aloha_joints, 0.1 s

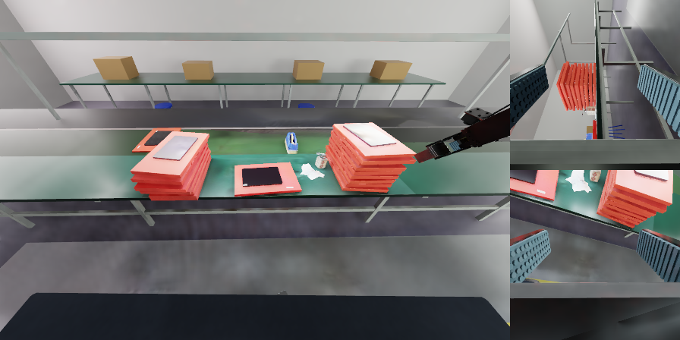R joints 49 9 -109 93 107 9, 462 -462 519, 55 -9 -83, 21 -95 25, 84. L joints 85 77 -57 -35 -49 109, 262 -112 12, 43 -90 0, 0 0 -100, 84. Torso joints 278. Base. Camera 108 2 761, 76 0 -65, 1 -100 0
[1.488, 1.349, -0.991, -0.603, -0.858, 1.902, 1.00, 0.860, 0.156, -1.897, 1.616, 1.861, 0.161, 1.00, 0.278, 0.000, 0.000, 0.000]

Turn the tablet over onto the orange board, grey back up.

[1.488, 1.349, -0.991, -0.603, -0.858, 1.902, 1.00, 0.672, 0.274, -1.812, 1.581, 1.774, 0.300, 1.00, 0.278, 0.000, 0.000, 0.000]
